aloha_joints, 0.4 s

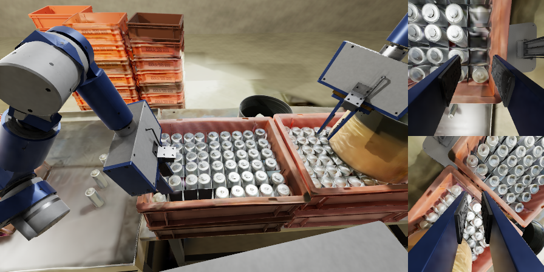R joints 21 34 7 -91 118 106 -81, 379 -356 411, -6 27 -96, 82 56 11, 16. L joints -146 -110 144 -105 -57 124 -1, 368 24 333, -2 -25 -97, -99 12 0, 38. Torso joints 548. Base. Head -12 46. Camera 118 -11 721, 69 -14 -71, -20 -98 1
[-2.542, -1.917, 2.520, -1.831, -0.996, 2.173, -0.026, 0.44, 0.364, 0.597, 0.121, -1.595, 2.059, 1.843, -1.412, 0.18, 0.548, 0.000, 0.000, 0.000, -0.201, 0.798]

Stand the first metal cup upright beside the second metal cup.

[-2.533, -1.914, 2.543, -1.828, -0.991, 2.160, -0.020, 0.43, 0.364, 0.597, 0.121, -1.595, 2.059, 1.843, -1.412, 0.17, 0.548, 0.000, 0.000, 0.000, -0.200, 0.797]
